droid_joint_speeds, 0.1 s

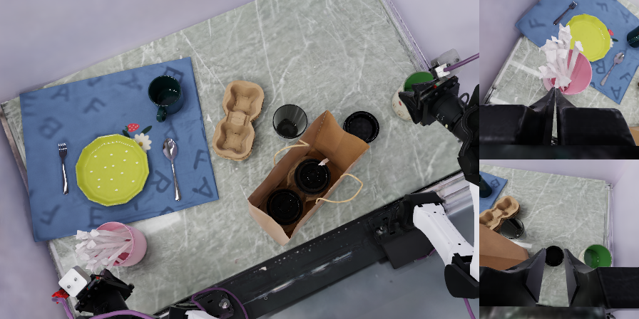R joints -19 51 75 -52 -23 -12, 246 -323 349, 89 13 -43, 14 -99 0, 30. L joints 59 39 47 -49 36 13, 178 420 224, 83 22 -52, 37 -90 21, 4. Camera 66 139 1309, 20 -8 -98, -42 -91 -1

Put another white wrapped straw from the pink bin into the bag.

[0.00, 0.00, 0.00, 0.00, 0.00, 0.00, 0.65, 0.66, 0.51, 1.21, -1.15, 0.47, 0.60, 0.98]
